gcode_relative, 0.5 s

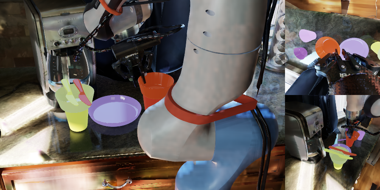R 466 86 141, 5 -25 -97, -19 95 -25, 26. Camera -485 170 639, 86 -9 -50, -10 -100 0

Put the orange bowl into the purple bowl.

G91 G1 X0.0 Y0.0 Z0.0 A-0.4 B-0.3 C0.0 S26.4
